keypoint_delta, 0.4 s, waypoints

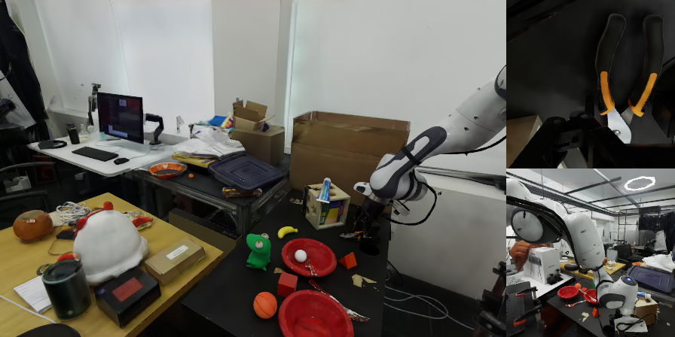R 434 596 810, -21 98 0, 4 1 -100, 60. Camera 610, 1 37 93, 100 -2 0

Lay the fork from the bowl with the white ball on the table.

R494446494514502499496499499
